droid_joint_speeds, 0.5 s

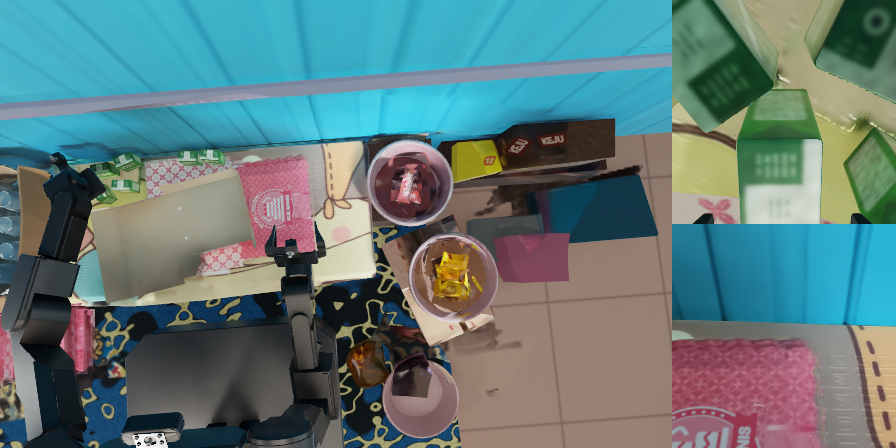R joints 1 6 -1 -114 -5 0 43, 447 -227 171, 94 1 -34, 2 -100 3, 99. L joints 58 -24 -55 45 63 45 -74, 597 316 87, 9 6 -99, 51 -86 0, 44. Camera 342 -328 1377, 9 0 -100, -8 -100 -1

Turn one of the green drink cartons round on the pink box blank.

[0.00, 0.00, 0.00, 0.00, 0.00, 0.00, 0.00, 0.01, 0.01, 0.00, 0.00, 0.00, 0.01, -0.01, 0.01, 0.55]
